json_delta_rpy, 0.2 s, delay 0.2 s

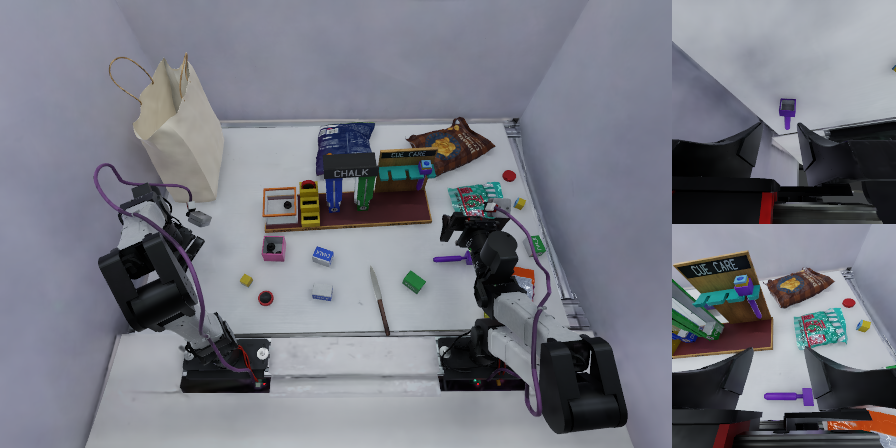R 308 -282 136, 99 3 -16, 2 -99 -12, 80. L 203 457 74, 3 7 -100, -44 -90 -8, 53. Camera -171 40 954, 49 0 -87, -1 -100 0

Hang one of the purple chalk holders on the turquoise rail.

{"left": {"position": {"x": -3.0, "y": -0.7, "z": -5.2}, "rotation": {"roll": -0.7, "pitch": 0.7, "yaw": 0.1}, "grip": 0.66}}
